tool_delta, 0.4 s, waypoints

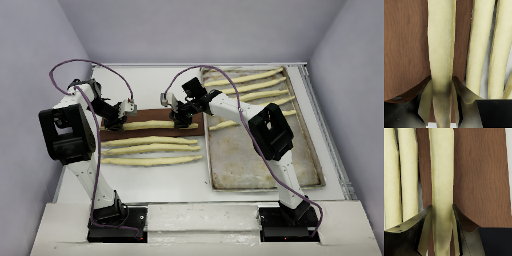R -66 796 479, -75 66 0, 2 2 100, 28. L -289 800 467, 54 84 5, 15 -4 -99, 27. Camera 859, 1 87 50, 100 -1 0

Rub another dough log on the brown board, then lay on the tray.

R494513503500502498485 L500487509502500502484
